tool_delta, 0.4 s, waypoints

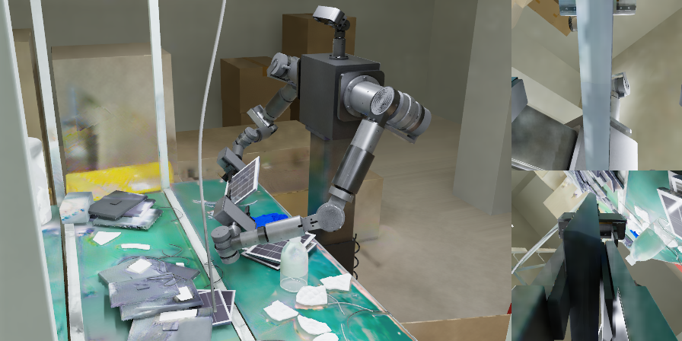R -90 753 1942, -6 16 -98, 68 73 8, 11. L -60 743 1732, 6 -17 98, -69 -72 -8, 80. Camera 944, 0 34 94, 100 0 0

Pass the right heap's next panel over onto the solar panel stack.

R500500500500500500489 L498498504500500500501
